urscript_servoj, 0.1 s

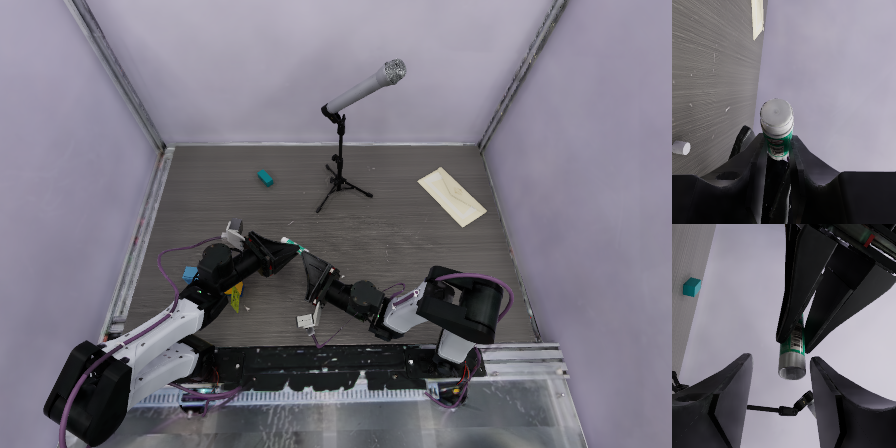R joints 65 97 21 75 7 -109, 220 44 166, 52 85 0, -26 16 95, 44. L joints -27 57 17 30 20 -86, 242 78 179, 66 -73 -18, 13 -13 98, 18. Camera -145 -3 951, 51 -3 -86, -2 -100 2
servoj([1.1264, 1.6906, 0.3716, 1.3145, 0.1146, -1.8943]) # right
rq_move(133) # right
servoj([-0.4779, 0.9970, 0.2900, 0.5158, 0.3471, -1.5007]) # left
rq_move(204) # left

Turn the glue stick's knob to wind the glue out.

servoj([1.1154, 1.6939, 0.3623, 1.3561, 0.1029, -1.9328]) # right
rq_move(255) # left
